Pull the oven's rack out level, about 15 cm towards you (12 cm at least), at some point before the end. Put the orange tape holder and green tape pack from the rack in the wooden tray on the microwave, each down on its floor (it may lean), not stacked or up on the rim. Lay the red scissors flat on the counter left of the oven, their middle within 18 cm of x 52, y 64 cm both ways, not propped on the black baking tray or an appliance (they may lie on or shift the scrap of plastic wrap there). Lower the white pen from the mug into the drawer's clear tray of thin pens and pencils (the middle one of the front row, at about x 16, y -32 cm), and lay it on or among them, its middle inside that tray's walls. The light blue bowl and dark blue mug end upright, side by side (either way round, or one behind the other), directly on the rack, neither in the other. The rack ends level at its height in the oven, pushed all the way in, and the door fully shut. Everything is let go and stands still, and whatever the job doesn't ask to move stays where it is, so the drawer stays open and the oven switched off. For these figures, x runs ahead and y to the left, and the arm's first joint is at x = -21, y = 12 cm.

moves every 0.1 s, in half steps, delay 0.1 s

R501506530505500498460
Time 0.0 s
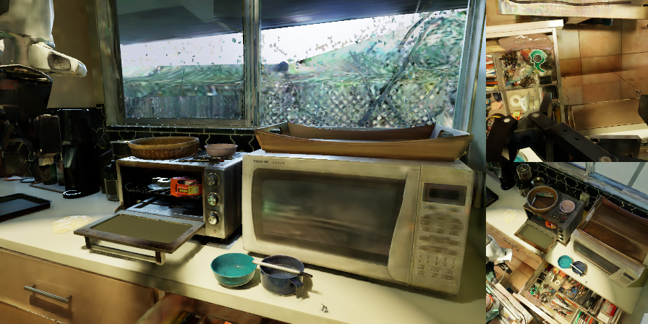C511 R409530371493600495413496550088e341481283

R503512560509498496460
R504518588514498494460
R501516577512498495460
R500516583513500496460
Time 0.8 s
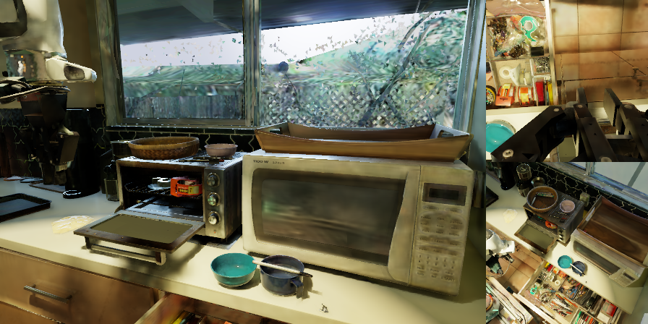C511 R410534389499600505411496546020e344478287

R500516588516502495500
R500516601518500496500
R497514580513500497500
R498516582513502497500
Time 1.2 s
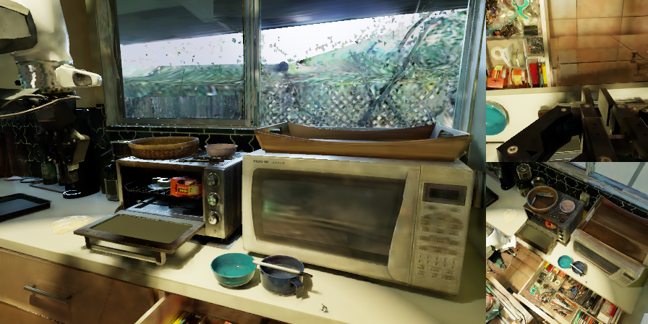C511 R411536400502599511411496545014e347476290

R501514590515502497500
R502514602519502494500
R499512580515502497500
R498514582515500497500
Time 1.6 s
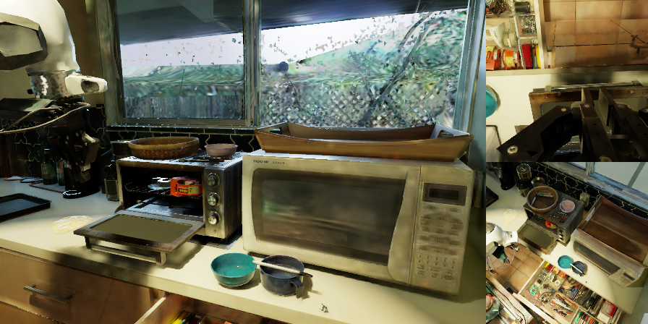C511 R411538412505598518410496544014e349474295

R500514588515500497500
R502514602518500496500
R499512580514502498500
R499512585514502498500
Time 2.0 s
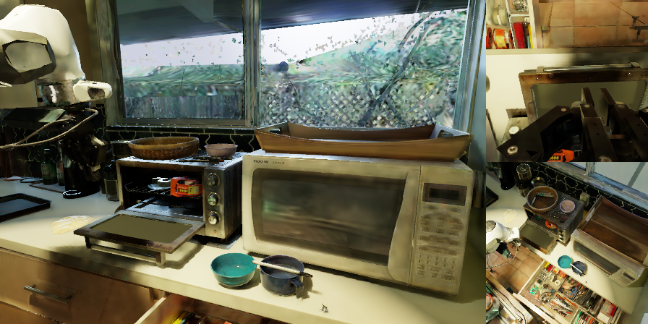C511 R412541423507597524409496542014e352472300

R503510591515502497500
R503508605518500496500
R501506586515500497500
R502506589514500498500
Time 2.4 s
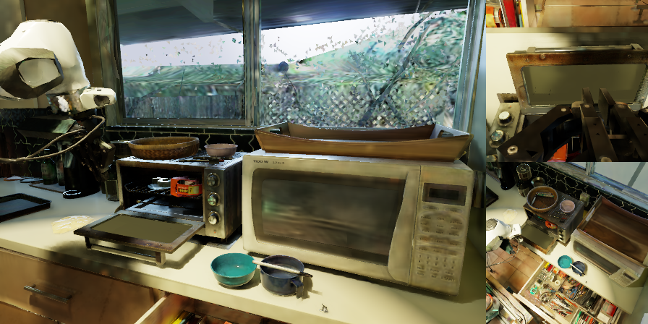C511 R412544434510595530409497541014e355470305

R503506596517500497500
R503506607518500496500
R500506588514502498500
R501508590514502498500
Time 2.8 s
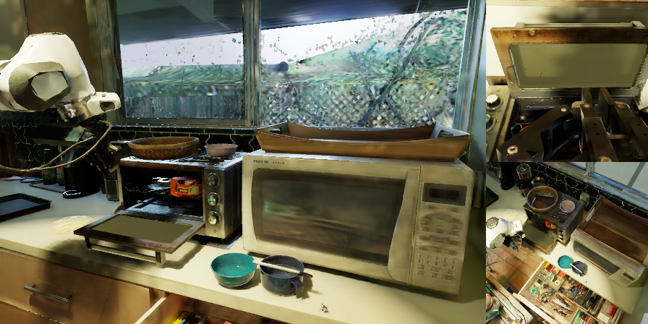C511 R413546445513592537408497539014e358469312

R504508597515500497500
R505506604518500496500
R504506588515500497500
R504506581513500497500
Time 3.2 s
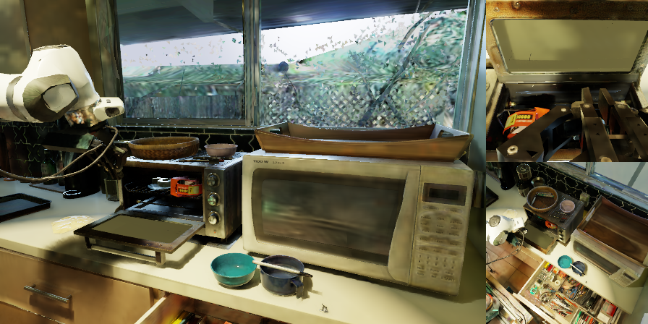C511 R413548456514589543408496538014e361468320

R506502573511500497500
R504498567511502497500
R505498561510502498500
R505498552508502497500
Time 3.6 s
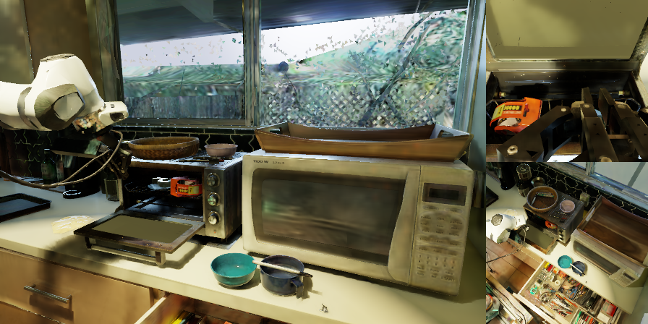C511 R413550464515587547407496537014e363469326

R506496546506500496500
R506496541506500496500
R505494539506502496500
R505494539506502496500
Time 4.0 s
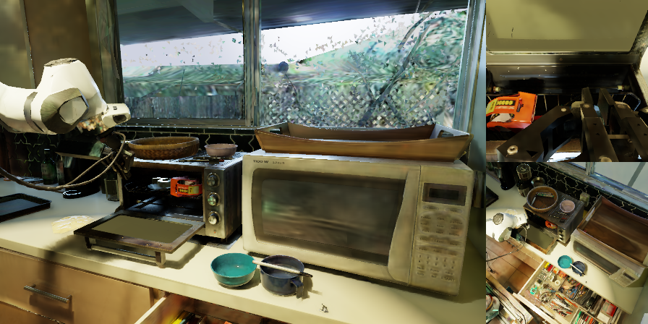C511 R413550469515586549407495537014e365469329

R505494539506502496500
R504494531506502496500
R505494525
R503494520
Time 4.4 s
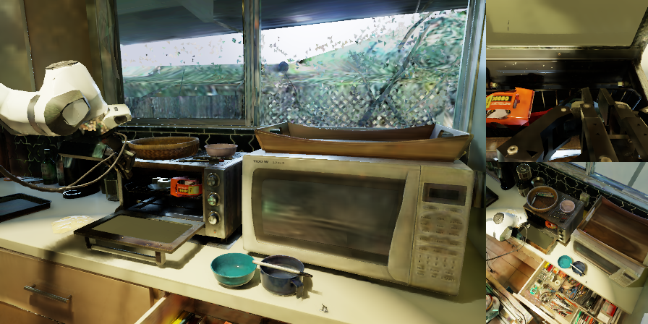C511 R413551471516585550407496537014e365469331

R504492518
R503490517
R502492514
R502496510
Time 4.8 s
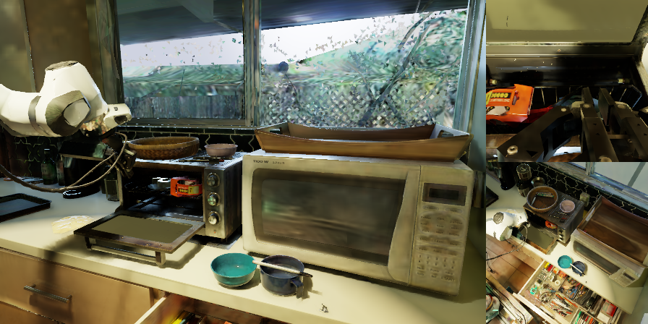C511 R413550473517584551407496537014e366469332

R502500505
hold
hold
hold
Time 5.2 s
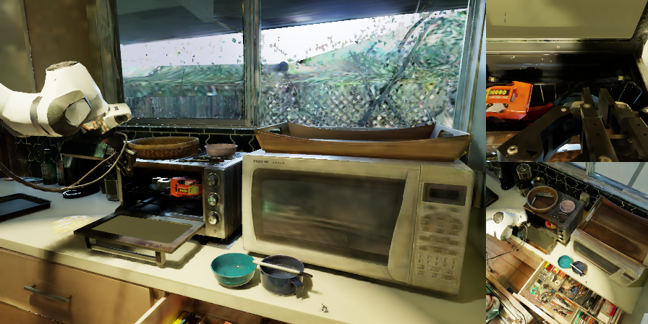C511 R414550474517584552407496538014e366470333

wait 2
R496512525504500502500
R491526552506500501500
R489538571508500502500
R486548585510500503500
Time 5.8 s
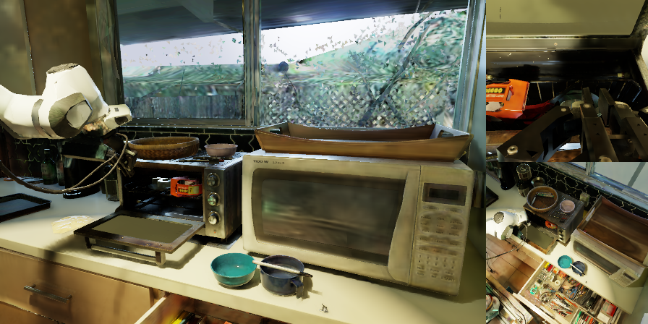C511 R413551477517583553408495538014e367470335

R487550592512500504500
R487546592512502504500
R486546594512502504500
R486544594510502503500
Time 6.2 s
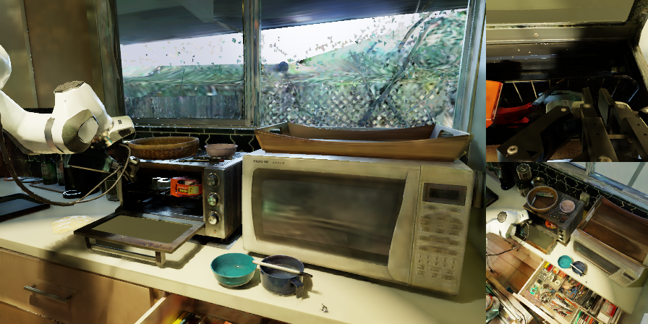C511 R411558489517580558408492538014e371473346

R488540588510500503500
R495528567507500504500
R504528554506502501500
R509526543
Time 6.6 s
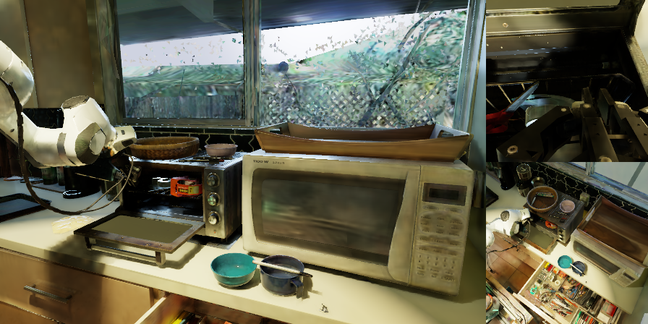C511 R408564500515577561408488537014e375478356

R509526536505502498500
R508524529
R510522525
R511518519503500499500
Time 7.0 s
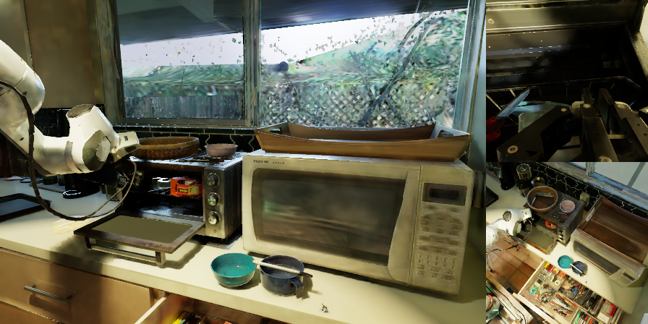C511 R408569505515576563408487538014e376481361

R511514517
R511514514504500497500
R511514514
R512514513
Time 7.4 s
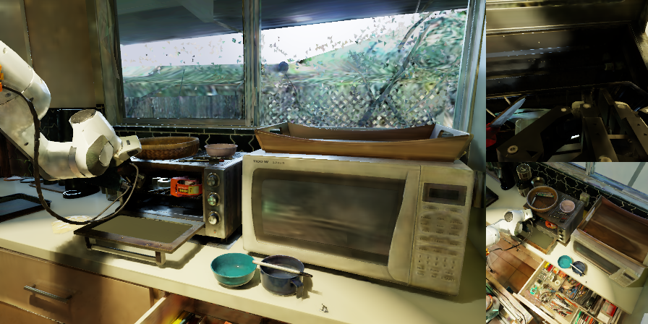C511 R409571507515575564408487537014e377483364

R510510512
R507504508
R506500505
R505498503
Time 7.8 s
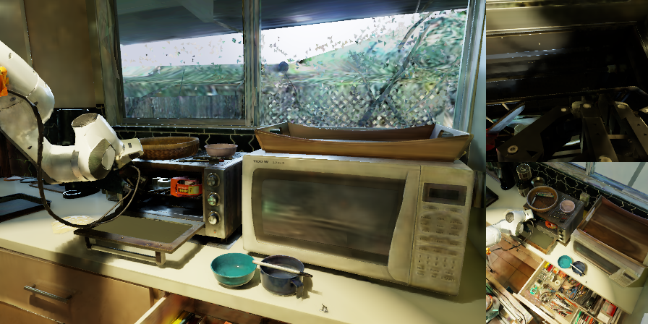C511 R410573508515575564408487537014e378484365

R506498501
R506498501
R504498500
hold
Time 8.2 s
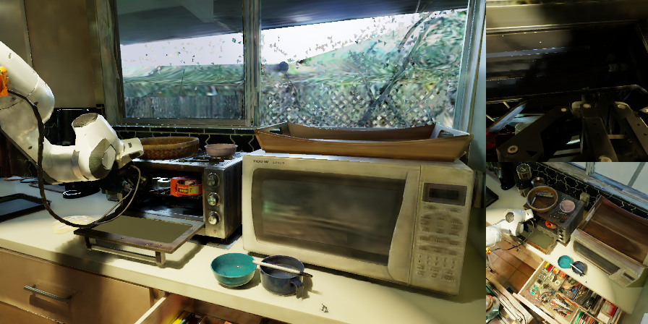C511 R410573508516575564408487537014e378484365

hold
hold
hold
R500500500502500501486
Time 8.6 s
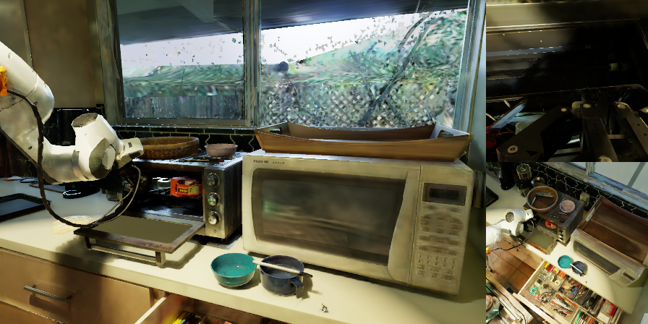C511 R410573509516575564408488537014e377484366

R500500500502500501486
R500502500500500500489
R504502497
R505502496
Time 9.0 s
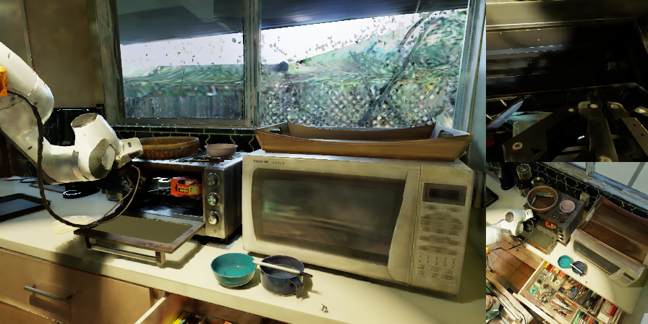C511 R410572509516574565408487537003e377484366

R504502497
R502502496
R502502496
R502502496
R502502496
R498502490498504504497
R494504481497504505497
R484504460493508510497
R475504440489510512498
R462504413484508514497
R454504389478506513497
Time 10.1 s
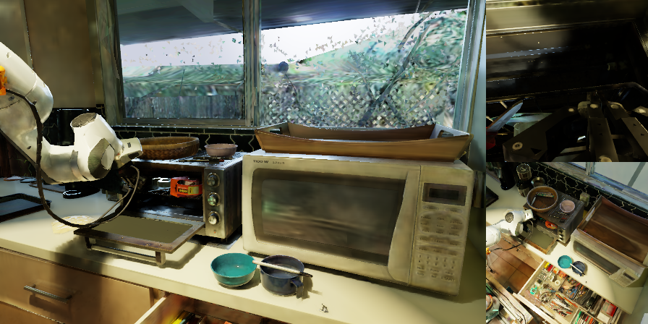C511 R409572508516575565409486539003e377483364

R459504400478504511497
R456506392478502509497
R455504387478502509497
R460504403480502508497
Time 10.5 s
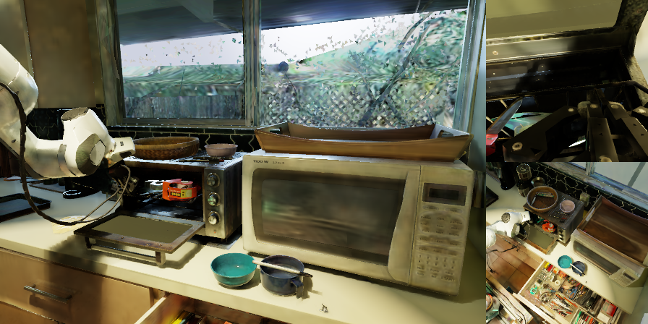C511 R405572498515579559410486541003e374479358

R461504401479500510497
R463504405480500508497
R466504408482500509497
R470504422485498508497
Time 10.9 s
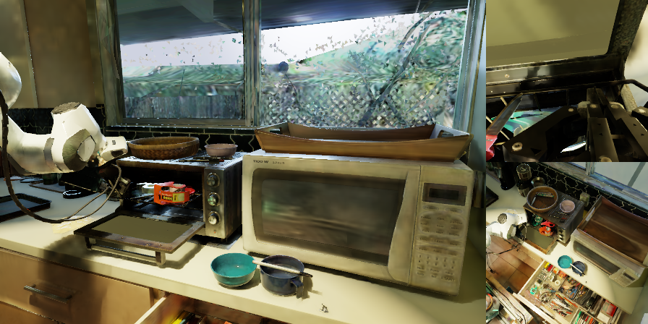C511 R401572489513583553410487542003e372475351

R472504427486498506497
R476504434487498504497
R477504439487498504497
R478504442488498505497
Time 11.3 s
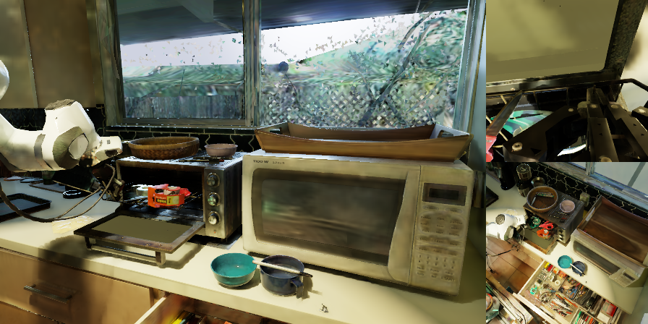C511 R399573483512586550410487542003e370473347

R479504444488500505497
R480504447488500505497
R480504447488500505497
R481504450488500505497
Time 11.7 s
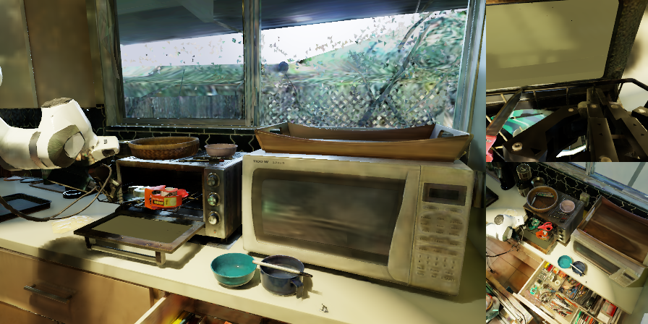C511 R397573480511587548410488542003e369472344

R483504455491500504497
R484504460493500505497
R486504466493500505497
R487502469493500505497
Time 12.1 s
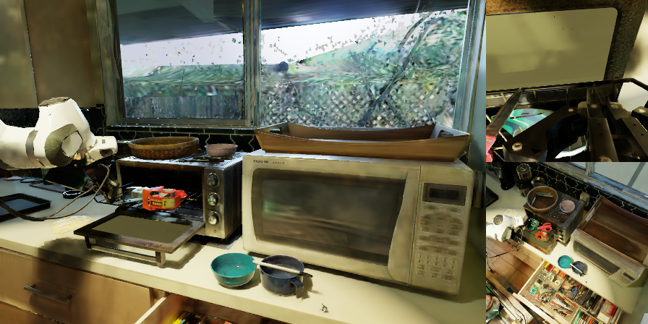C511 R397573478511588547410489543003e368472343

R486502470493500505497
R486502470493500505497
R490502472494500504497
R493502478
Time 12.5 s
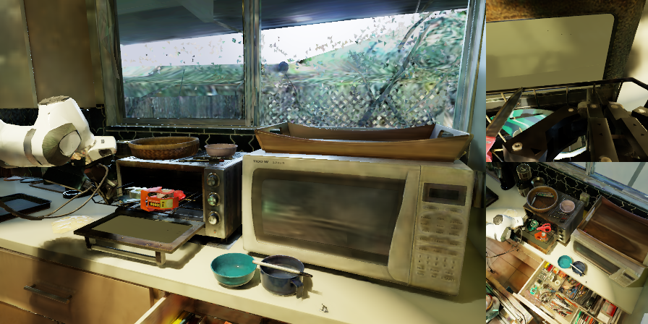C511 R396573476510589545410488543003e368472342

R497502487
R502502496
hold
R504500505
